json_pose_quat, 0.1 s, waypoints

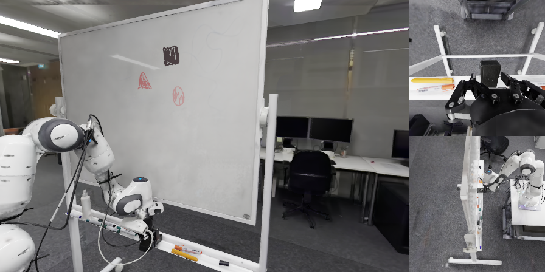R 483 -89 22, 7 -1 -100, -3 100 -1, 71. Camera -191 -724 705, 89 44 -16, 44 -90 1
{"arm": {"position": [0.483, -0.089, 0.022], "rotation": [0.035, -0.013, 0.999, -0.003], "gripper": 0.071}}

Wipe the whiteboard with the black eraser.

{"arm": {"position": [0.484, -0.087, 0.021], "rotation": [0.035, -0.013, 0.999, -0.001], "gripper": 0.030}}
